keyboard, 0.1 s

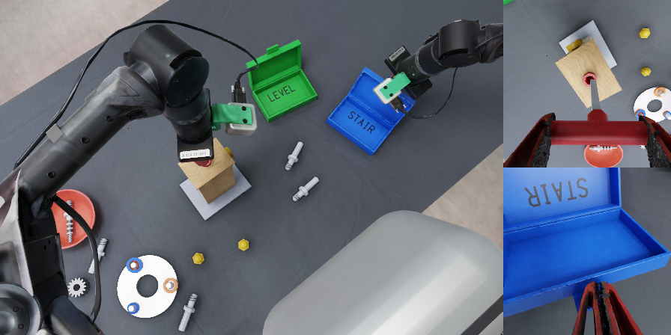R 326 790 434, -17 96 20, -63 -27 73, 0. L -84 588 211, 3 100 -1, 9 -2 -100, 64. Camera 919, 0 96 28, 100 0 0

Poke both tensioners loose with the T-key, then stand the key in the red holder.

L> a1 f1 w1 x16
